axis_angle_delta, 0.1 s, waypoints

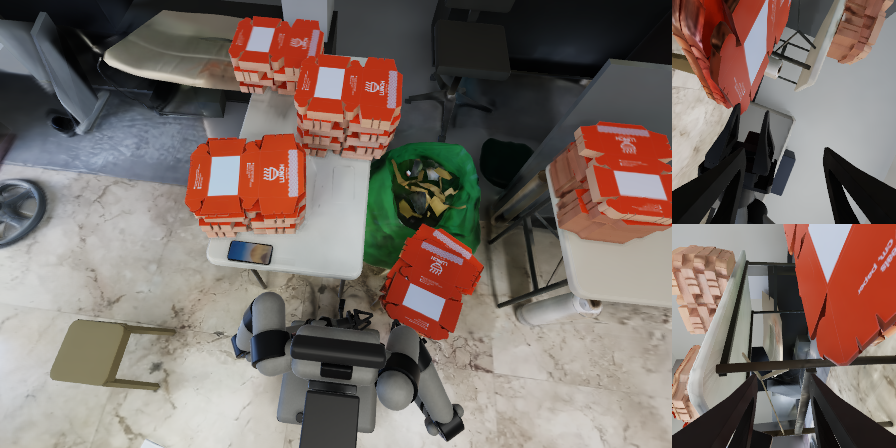R 175 -242 -170, 97 20 -12, -11 -3 -99, 37. L 173 -128 -120, 34 -93 -13, 36 0 93, 56. Camera -35 14 1244, 41 2 -91, 10 -99 2

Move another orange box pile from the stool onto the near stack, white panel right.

right position: -2.0 -0.7 -3.2; rotation: 0.05 -0.16 -0.99 5.2; gripper: 3.8
left position: 0.0 0.0 0.0; rotation: -0.48 -0.14 0.87 0.2; gripper: 5.6
